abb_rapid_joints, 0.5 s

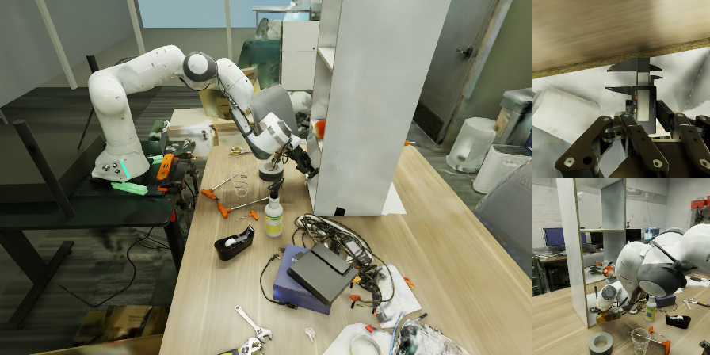R joints 30 72 -34 -78 -68 187 112, 781 113 82, 65 -16 -75, 24 97 1, 30. Camera 579 -1000 872, -1 80 -59, 100 1 0
MoveAbsJ [30.1,72.3,-34.4,-78.1,-67.9,187.5,112.1], vmax, fine, tool0;
g_MoveTo 30.0;

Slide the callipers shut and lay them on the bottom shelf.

MoveAbsJ [16.3,80.3,-19.2,-60.8,-61.6,178.5,92.4], vmax, fine, tool0;
g_MoveTo 0.0;
